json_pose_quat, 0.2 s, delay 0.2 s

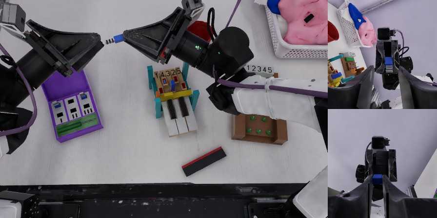R 334 63 292, 42 87 25, 33 11 -94, 13. L 320 137 291, 70 -70 16, -32 -11 94, 38. Camera -3 6 699, 40 -1 -92, -1 -100 1
{"right": {"position": [0.334, 0.063, 0.292], "rotation": [0.744, -0.608, 0.061, -0.271], "gripper": 0.013}, "left": {"position": [0.320, 0.137, 0.291], "rotation": [0.648, 0.632, 0.152, 0.397], "gripper": 0.038}}

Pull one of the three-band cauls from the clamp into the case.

{"right": {"position": [0.336, 0.062, 0.291], "rotation": [0.742, -0.608, 0.063, -0.277], "gripper": 0.000}, "left": {"position": [0.318, 0.137, 0.294], "rotation": [0.650, 0.630, 0.145, 0.399]}}
